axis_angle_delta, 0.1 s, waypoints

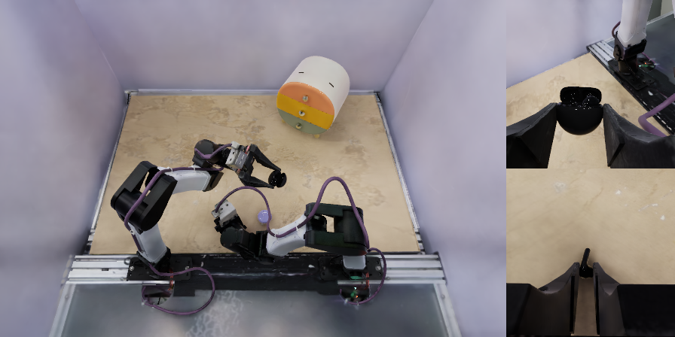R 155 110 32, 74 55 -39, 61 -79 5, 15. L 216 -48 231, -41 -91 10, -89 38 -25, 49. Camera -156 15 951, 49 -1 -87, 0 -100 1

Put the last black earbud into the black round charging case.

right position: -4.1 -5.5 10.3; rotation: -0.60 -0.69 0.40 18.3; gripper: 1.0
left position: 0.1 0.0 0.0; rotation: -0.45 -0.88 -0.18 0.3; gripper: 0.6
